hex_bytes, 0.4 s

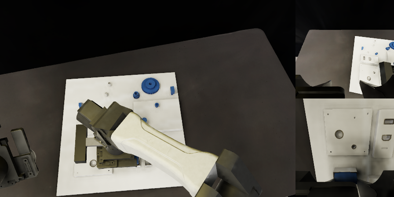R -47 708 181, -10 100 -1, -7 0 100, 56. L -292 544 121, -19 70 69, 97 2 25, 74. Camera 754, 0 89 45, 100 1 0

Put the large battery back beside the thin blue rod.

80E80374380080080053D800800800800800800000
